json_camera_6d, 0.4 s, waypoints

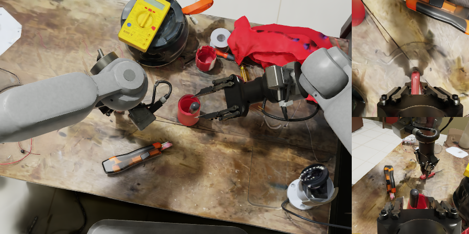R 48 -23 1055, -81 21 54, -16 -98 14, 44. L -152 -34 1157, -18 9 98, -74 64 -20, 17. Camera 1116, 0 -29 -96
{"right": {"position": [0.048, -0.023, 1.055], "rotation": [-0.558, -0.032, -0.829, -0.157, -0.977, 0.143], "gripper": 0.044}, "left": {"position": [-0.152, -0.034, 1.157], "rotation": [0.648, 0.760, 0.044, -0.740, 0.643, -0.196], "gripper": 0.017}}

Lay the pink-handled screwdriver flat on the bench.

{"right": {"position": [0.048, -0.024, 1.055], "rotation": [-0.557, -0.033, -0.830, -0.155, -0.977, 0.143], "gripper": 0.039}, "left": {"position": [-0.152, -0.034, 1.157], "rotation": [0.649, 0.760, 0.045, -0.740, 0.643, -0.196], "gripper": 0.000}}
